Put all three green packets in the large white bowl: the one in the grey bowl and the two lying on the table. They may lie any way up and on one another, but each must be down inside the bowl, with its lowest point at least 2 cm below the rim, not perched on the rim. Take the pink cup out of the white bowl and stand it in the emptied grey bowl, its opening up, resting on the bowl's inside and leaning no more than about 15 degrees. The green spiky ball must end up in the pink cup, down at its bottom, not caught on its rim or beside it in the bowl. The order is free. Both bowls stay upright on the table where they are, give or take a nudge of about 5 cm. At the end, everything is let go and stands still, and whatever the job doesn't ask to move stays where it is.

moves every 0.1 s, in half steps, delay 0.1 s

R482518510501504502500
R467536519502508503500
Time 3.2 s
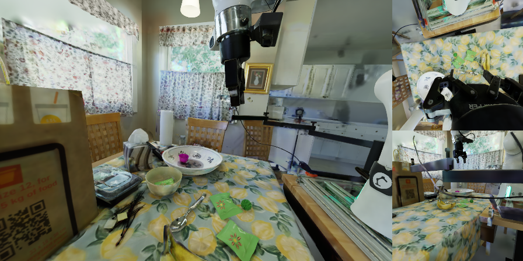C512 R530506342521598498458507410088e625400313

R447556530501512504500
R439568538501516504500
R432572543501518504500
R426572545501518504500
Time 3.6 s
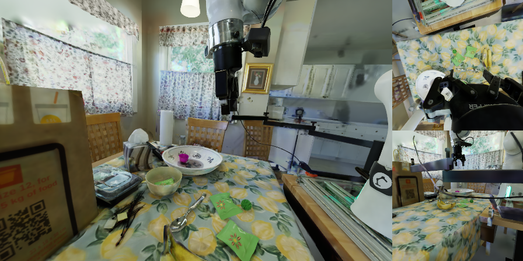C512 R524513345518598498454507412088e619401315

R423568544502518506500
R421568544502520506500
R440546533501516504500
R440546533500516503500
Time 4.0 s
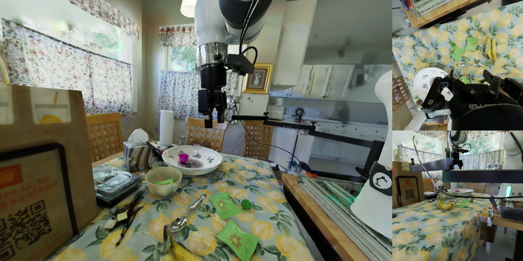C512 R516524350515599499447507415088e607402318

R435548533501516504500
R428556536500518507500
R442546529499514506500
R441550531499514506500
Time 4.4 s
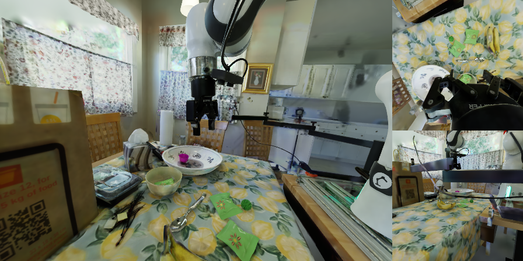C512 R509530354513599499443507418088e599404321

R437554535501516504500
R429560538502518506500
R443546530501516504500
R439552531499516506500
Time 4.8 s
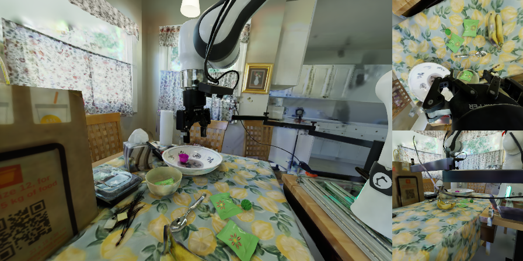C512 R502539359511599499438506422088e590409325

R435554533499518506500
R429562538500518507500
R443548533499516506500
R443556533499516506500
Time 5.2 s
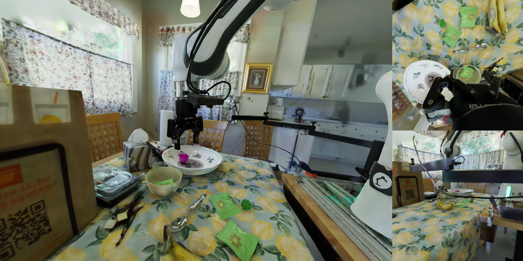C512 R494546362508600499433505426088e581414328

R440560533500520507500
R433568537501522509500
R446552528502518506500
R448560527501516504500
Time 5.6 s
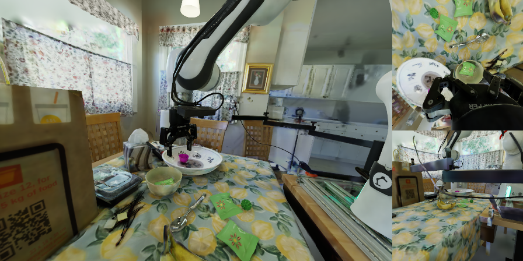C512 R488555366506600500427504431088e574420330

R450562526501514504500
R448564527500514507500
R452560526499512506500
R463556521499512506500
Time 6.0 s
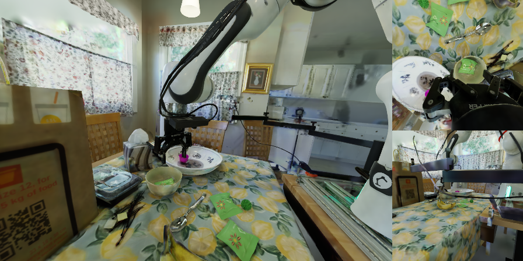C512 R483564369504600500424503435088e567426333

R473548517501510504500
R478538513501510504500
R482530510501508504500
R484524509501508504500
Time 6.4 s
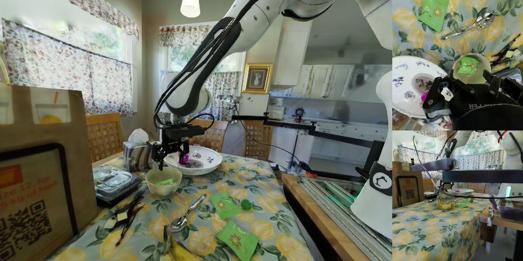C512 R481571370503600501422502438088e563431334

R486520508500508503500
R486518508500508503500
R486518508500508503500
R486518508500508503500
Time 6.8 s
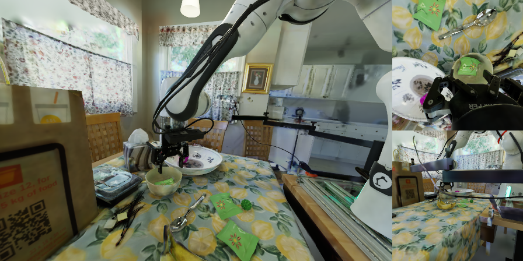C512 R480574371502600501421502439088e562433335

R486512508500506503500
R487508506500504503500
R487504506
R487500506
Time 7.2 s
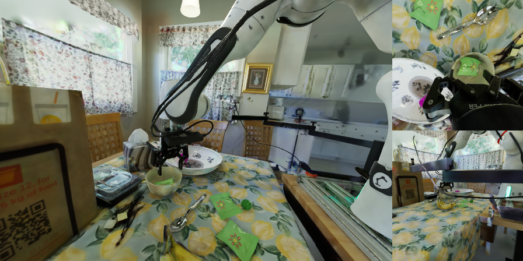C512 R480576371502600501420502440088e561434335

R489500505
R489500505
R492500506
R493502505
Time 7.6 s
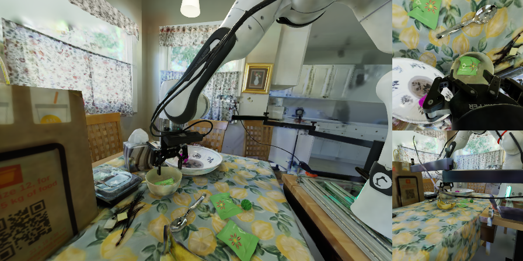C512 R479576371501600501420501440088e561435335

R497502502
hold
hold
hold
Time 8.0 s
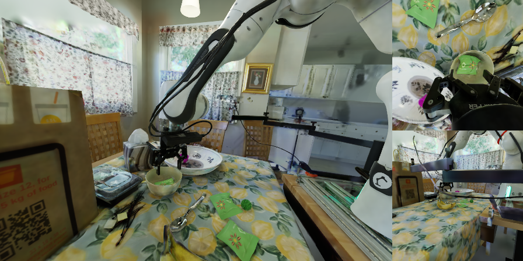C512 R478577371501600500419501441088e560435335

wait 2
R499512498500504500500
R496526498500508500500
R494536499500508500500
R492542499500508500500
R492544499
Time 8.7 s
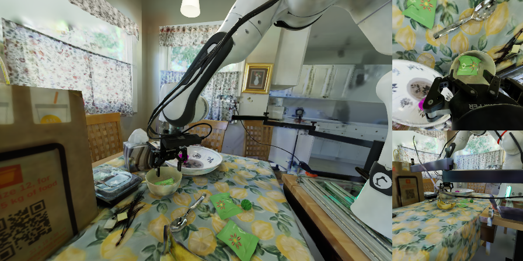C512 R478579371501600500418501443088e560436336

R493542497
R493534497
R497530495
R497528492
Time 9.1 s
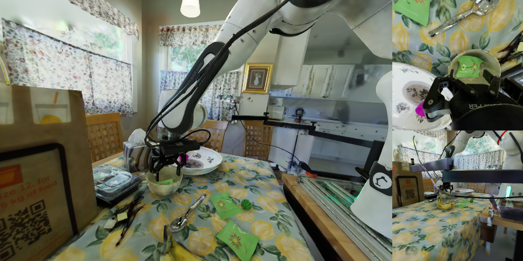C512 R477584372500600500417500445088e557441336

R499526491
R499524491
R499522491
R496522491
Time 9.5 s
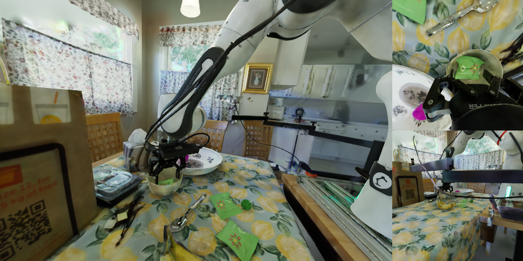C512 R477587372500600500417500445088e556443337

R495522489
R496516491
R496512491
R497506492
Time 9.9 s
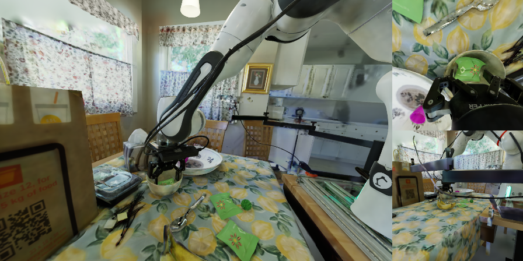C512 R477590371501600500417501445088e555445337

R497502492
R497502492
R497500492
R497500492
R498500494
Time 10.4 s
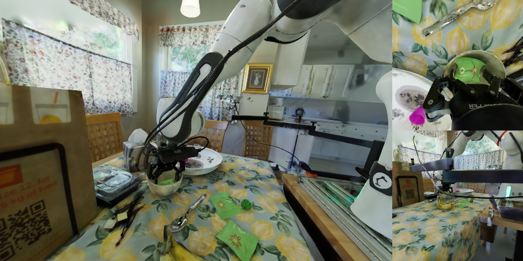C512 R476590371501600500416501445088e555445337

hold
hold
hold
hold
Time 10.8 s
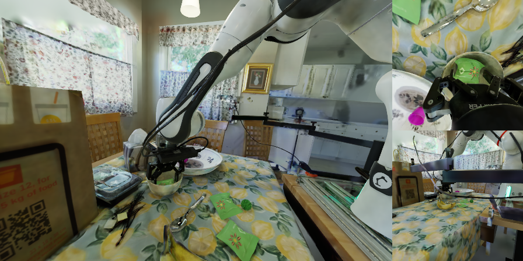C512 R476590370501600500416501445088e554445336

R501500502500500500474
R501500502500500500474
R501500502500500500477
R504502502500500500486
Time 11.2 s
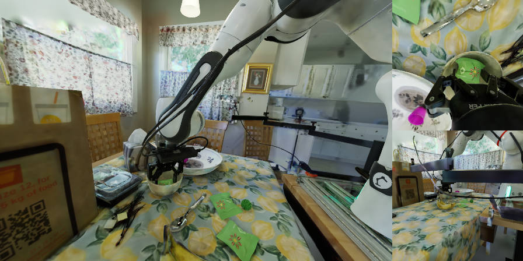C512 R475590370500600500416500445072e554445336

R513508505
R518512505
R518510505
R517510503
R515508504
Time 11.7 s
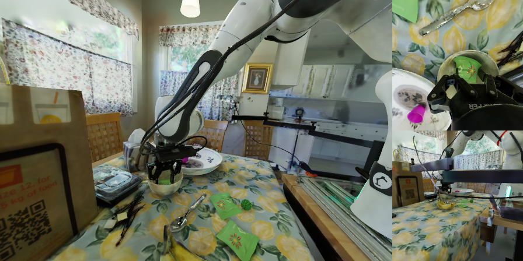C512 R474589370500600500416500445062e554445336

R514508502
R514508502
R514508502
R513508501
R513508501
R513508501
R513508501
R513508501
R513508501
R513508501
R513496501
R513484501
R513474501500500497526
R513462501500500497526
R513462501500500497523
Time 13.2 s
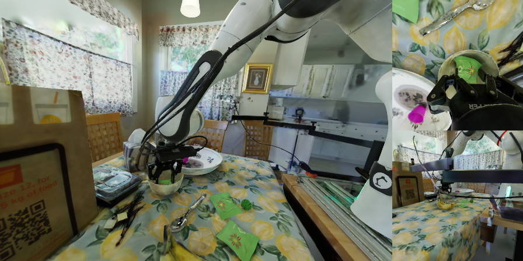C512 R475589370500600500416500445065e554445336

R509462496499498498514
R501462492500498500505
R499462488
R498464490
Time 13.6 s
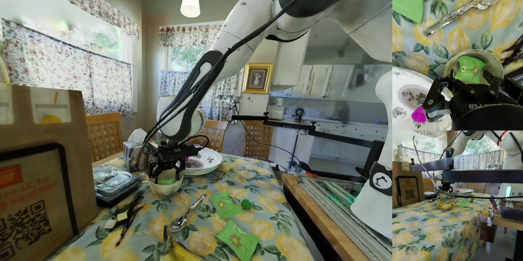C512 R477589372501600501416501446088e555444336

R496464488
R498468490
R499476488
R500488490
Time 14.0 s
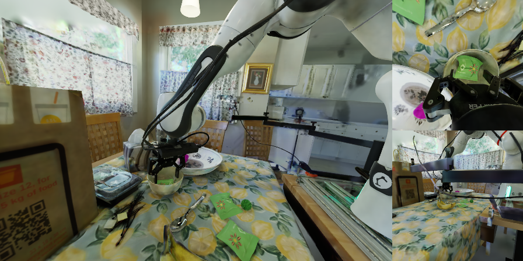C512 R476585371500600501416500446088e556442336

R501498494
R502506499
R500508503
R498506504
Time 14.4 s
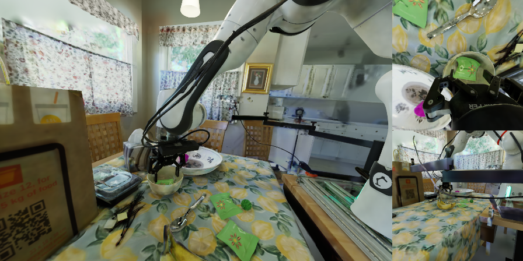C512 R477584370501600501417501445088e557440335

R493506505
R493506505
R493506505
R493506505
R493506505
R493506505
R493512507500512500500
R492516510500522500500
R494516512498524501500
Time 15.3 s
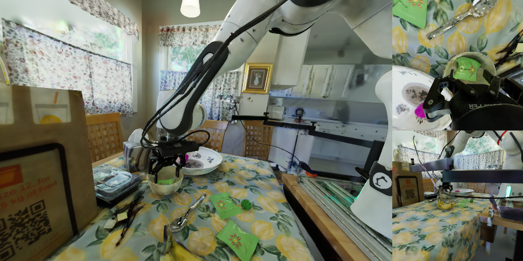C512 R477585370501600501415501447088e556441335

R495518511498518501500
R495518506498512501500
R495518503500508503500
R494518502500506503500
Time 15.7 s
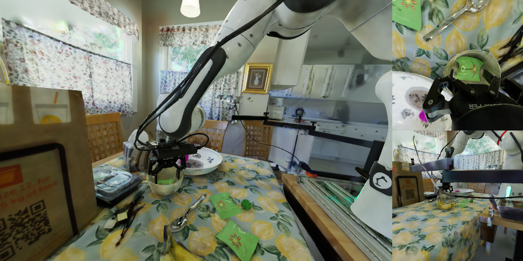C512 R477587371502600501411502454088e555443336

R493514500
R493508500
R493504500
R493500500
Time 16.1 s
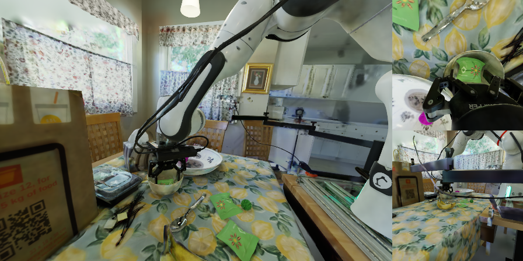C512 R477589372502600501411502455088e555444336

R493500500
R493500500
R494500499
hold
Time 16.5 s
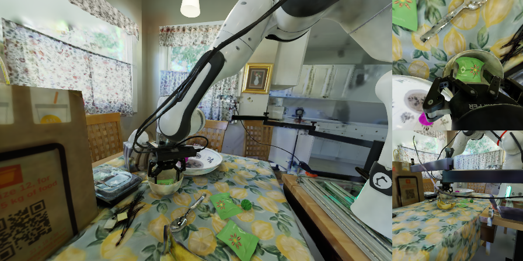C512 R476589372501600501410501456088e555444336

hold
hold
hold
hold
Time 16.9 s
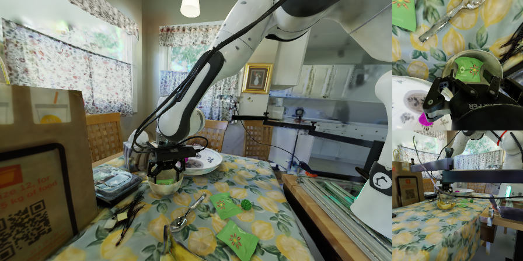C512 R476589371500600501410501457088e554444336

hold
hold
hold
hold
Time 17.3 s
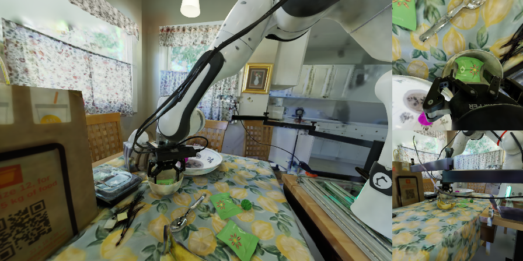C512 R476589371500600501410501456088e554445335

hold
R500504500
R500506500
R500510500
R500512500
R500514500
R498514501
R498510501
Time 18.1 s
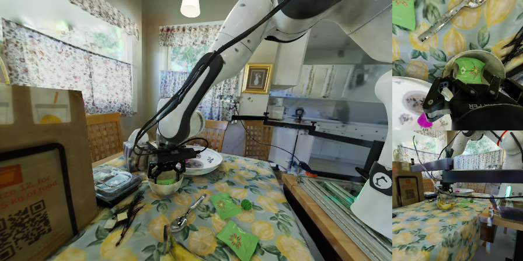C512 R476591371501600501410501456088e554445336

R497506500
hold
hold
hold
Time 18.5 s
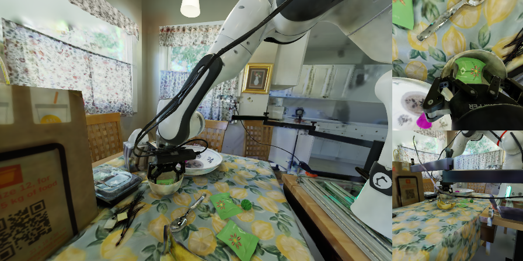C512 R476592372500600501410501456088e554446336

hold
R500504500
R500504500
R500506500
R502506499498500501478
R502504499498500501478
R502504499499500498481
R506508498499500498489
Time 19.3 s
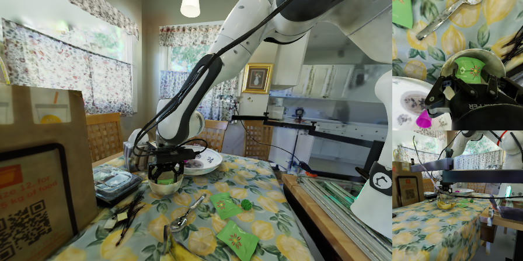C512 R475591372500600501410500456077e554446336

R506508498499500498490
R506508498499500498490
R506506498
R506506498
R506506498
R506506498
R506506498
R506506498
R506506498
R506506498
R506506498
R504486499
R504464499
R504442499
R503422500
R509402506
R514386512500498500490
R540378536500490500490
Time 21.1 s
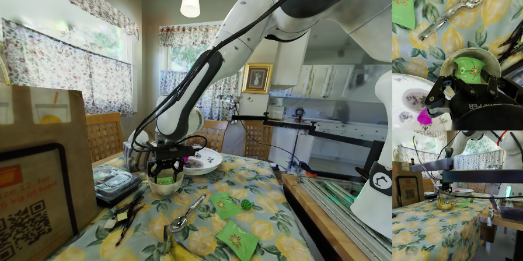C512 R475587372500600500410500456077e555444336

R566374556500484497490
R584392571500480497490
R590410576500480497490
R589426572502480499490
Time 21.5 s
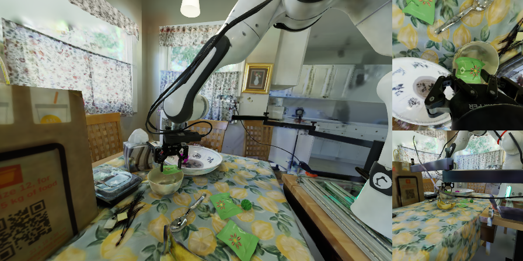C512 R480576381500600500413500450077e561436338

R569442547502484499490
R564452543502484499490
R563456544502482499490
R567458553503480500490
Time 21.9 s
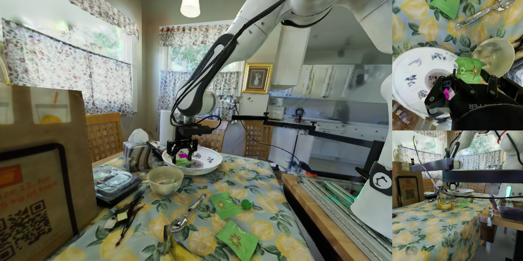C512 R490573391500600499417500444077e566432342

R555458544503484500490
R557460550503484500490
R556460551504484502490
R553462551504482502490
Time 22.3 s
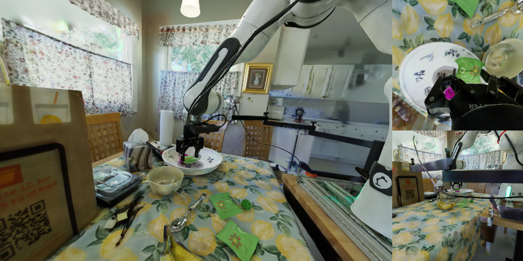C512 R498573399501600499422500437077e569431346

R551464548504484502490
R540468540502486503490
R534472530502488503490
R525474522505490504490
